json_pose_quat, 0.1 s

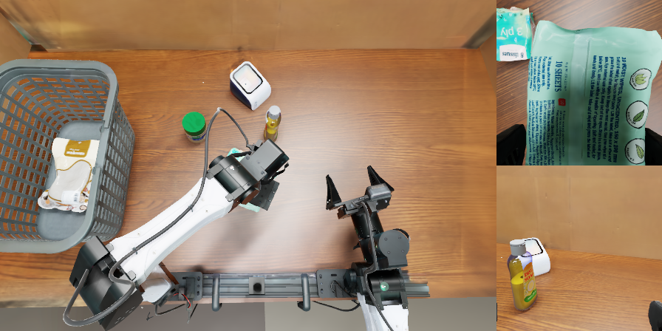R 242 -212 199, 98 20 0, 20 -98 1, 98. L 234 16 156, 26 -12 -96, -45 -89 -1, 71. Camera 29 34 896, 33 -1 -95, -2 -100 0
{"right": {"position": [0.242, -0.212, 0.199], "rotation": [0.068, -0.704, -0.072, -0.703], "gripper": 0.098}, "left": {"position": [0.234, 0.016, 0.156], "rotation": [0.029, 0.963, -0.229, 0.141], "gripper": 0.071}}

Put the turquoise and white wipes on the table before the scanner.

{"right": {"position": [0.242, -0.212, 0.200], "rotation": [0.067, -0.703, -0.072, -0.704]}, "left": {"position": [0.224, 0.012, 0.112], "rotation": [0.001, 0.970, -0.216, 0.114], "gripper": 0.068}}
